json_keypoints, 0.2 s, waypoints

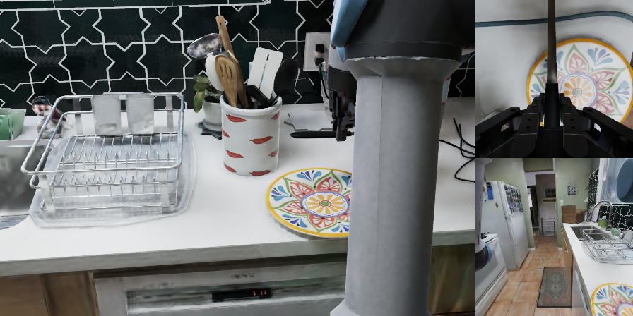R 615 266 157, 8 2 -100, -89 -45 -8, 19. Camera -444 169 694, 83 25 -50, 29 -96 0
{"arm": {"points": [605.7, 263.8, 276.6, 632.6, 275.0, 158.6, 598.2, 257.6, 155.4]}}

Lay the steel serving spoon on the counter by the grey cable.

{"arm": {"points": [704.2, 271.3, 214.7, 728.7, 276.6, 96.9, 709.5, 271.6, 94.4]}}
